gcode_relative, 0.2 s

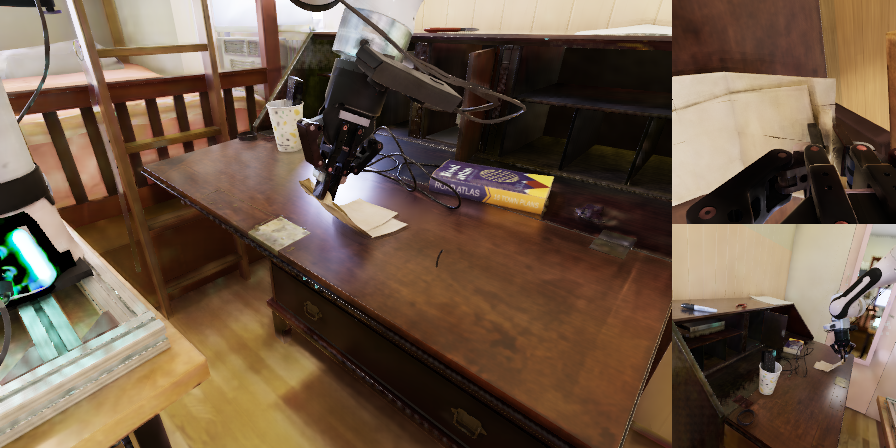R 311 -297 77, -34 12 -93, -90 25 36, 9. Camera -34 -629 284, 65 59 -48, 67 -75 -2

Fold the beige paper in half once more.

G91 G1 X20.9 Y-5.6 Z1.3 A-0.4 B-1.0 C1.3 S0.0
